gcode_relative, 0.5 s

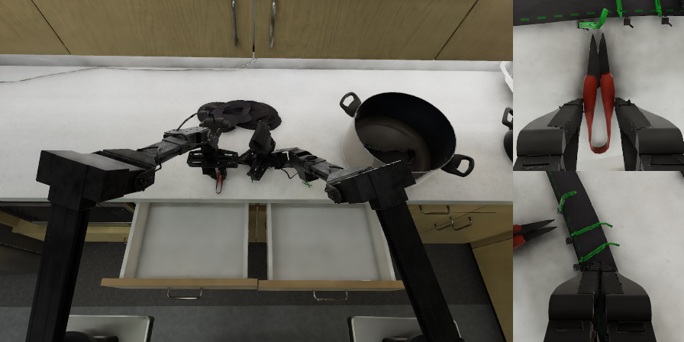R 537 41 17, 31 77 -56, 92 -39 -1, 0. L 469 109 18, -4 -13 -99, -8 -99 13, 24. Camera 97 -4 766, 46 -1 -89, 1 -100 1

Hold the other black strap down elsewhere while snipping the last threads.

T1 G91 G1 X-0.4 Y0.0 Z0.0
T2 G91 G1 X0.0 Y0.8 Z-0.7 A0.0 B0.0 C0.0 S23.9
